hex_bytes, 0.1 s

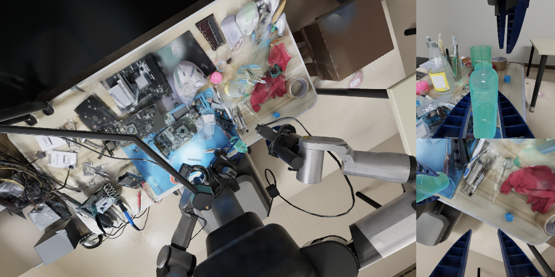R 380 841 -226, 2 100 0, 49 -1 87, 42. L 274 903 -275, 64 3 76, 77 0 -64, 36. Camera 1003, 15 95 -26, 99 -15 0

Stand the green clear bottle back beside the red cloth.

84977C7927F98008C6961800800800800800800FFF
